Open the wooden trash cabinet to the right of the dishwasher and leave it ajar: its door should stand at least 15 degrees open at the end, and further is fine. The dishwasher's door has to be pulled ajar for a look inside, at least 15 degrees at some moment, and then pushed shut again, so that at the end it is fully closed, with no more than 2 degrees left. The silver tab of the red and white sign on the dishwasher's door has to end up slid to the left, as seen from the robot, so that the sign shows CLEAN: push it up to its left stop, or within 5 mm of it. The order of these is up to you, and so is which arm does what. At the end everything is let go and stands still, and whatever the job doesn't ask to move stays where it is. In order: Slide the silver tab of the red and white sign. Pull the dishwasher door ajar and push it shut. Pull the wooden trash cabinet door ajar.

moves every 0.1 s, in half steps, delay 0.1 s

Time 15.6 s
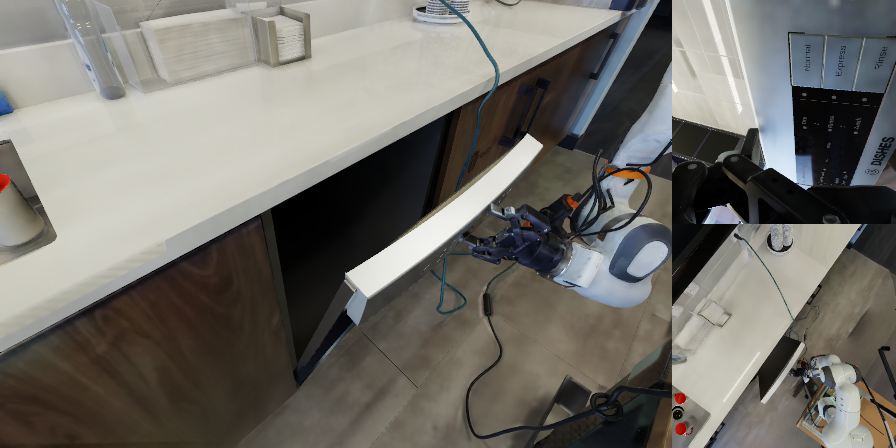C543 R561603363409466523470593520088e641511366

R500484500501502506500
R498484500
R498484500
R498484500
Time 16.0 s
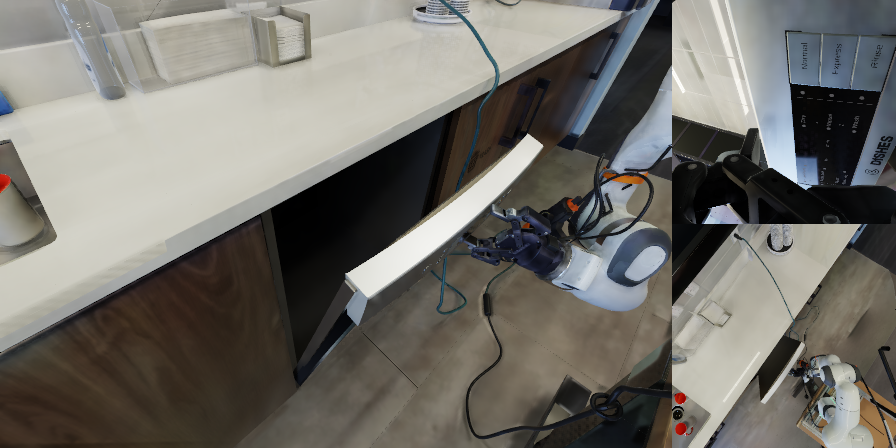C543 R562603363410464523469593521088e642512366

R498484500
R498484500
R486486513498502500500
R476488523493506497500
R462486541491512496500
R444482557489516494500
R445484559491514496500
R443486559493510495500
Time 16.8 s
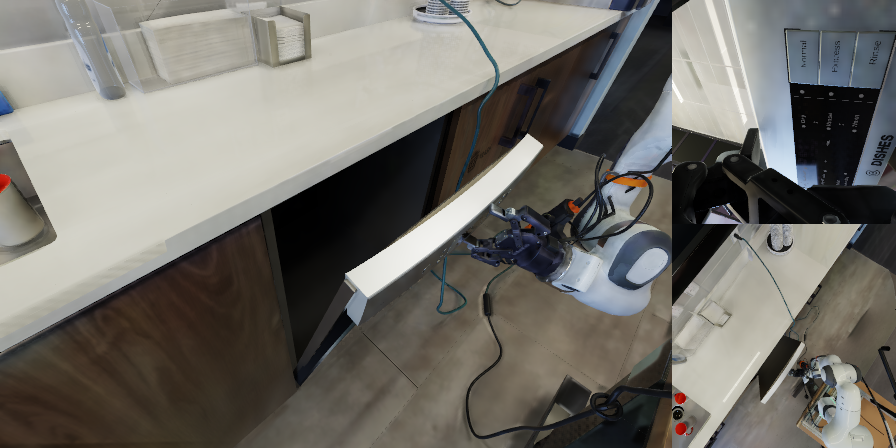C543 R561603364411465529470593519088e643512366

R443488559495506495500
R443490559497506495500
R438492564494508493500
R433492569494508493500
